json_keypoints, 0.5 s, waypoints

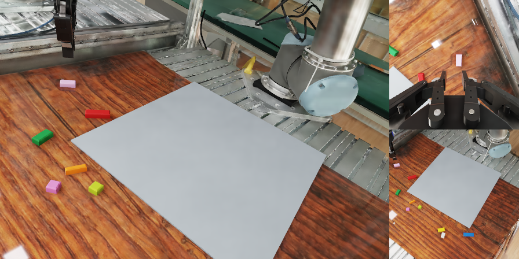R 500 -286 101, 0 0 -100, -53 -85 0, 32. Camera 761 238 370, -66 -44 -60, -67 71 21
{"arm": {"points": [500.3, -285.9, 221.1, 513.8, -264.0, 101.1, 486.5, -307.7, 101.1]}}

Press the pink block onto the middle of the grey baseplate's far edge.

{"arm": {"points": [497.5, -301.3, 192.6, 511.4, -279.3, 72.6, 483.2, -322.8, 72.6]}}
